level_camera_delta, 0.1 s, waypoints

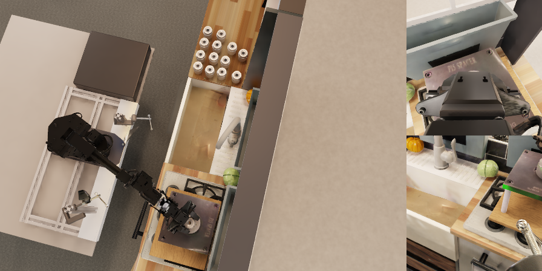R -41 1064 -30, 53 73 -42, -61 0 -79, 34. Camera 1241, 0 98 21, 100 0 0

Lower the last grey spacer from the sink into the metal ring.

R499505502502500502516
